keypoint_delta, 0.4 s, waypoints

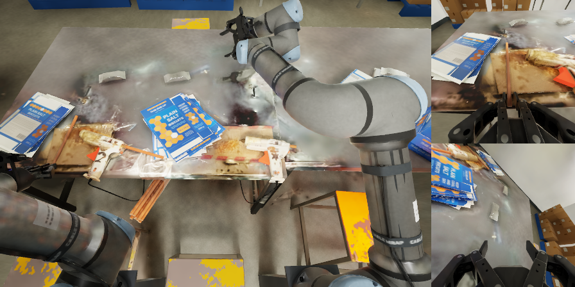R 38 564 824, -75 61 26, -23 -61 76, 88. L -606 724 326, 3 74 67, 100 0 -4, 23. Camera 744, 1 86 51, 100 -1 0

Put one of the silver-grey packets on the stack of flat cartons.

R500500500499500500500500500 L493448522562500483486500512
